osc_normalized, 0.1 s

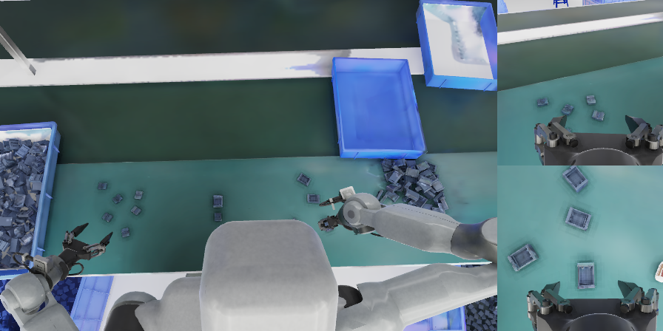R 324 -320 60, 17 5 -98, 28 -96 0, 89. L 299 447 158, 75 -32 -57, -37 -93 4, 89. Camera -16 -14 1302, 41 -2 -91, -3 -100 0

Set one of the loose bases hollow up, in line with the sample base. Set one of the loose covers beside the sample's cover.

[0.000, 0.000, 0.000, 0.000, 0.000, 0.000, -1.00, 0.010, 0.031, -0.004, 0.024, 0.024, -0.027, -1.00]
